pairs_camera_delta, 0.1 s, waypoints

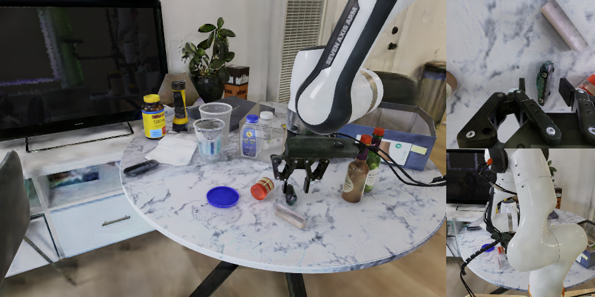R 185 103 719, -1 89 46, -100 -1 0, 52. Camera 460, 1 -89 -46

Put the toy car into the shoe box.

position x=-5 y=+16 z=+16 rotation rx=+0.1 ry=-0.7 rz=-0.4 grip=-1
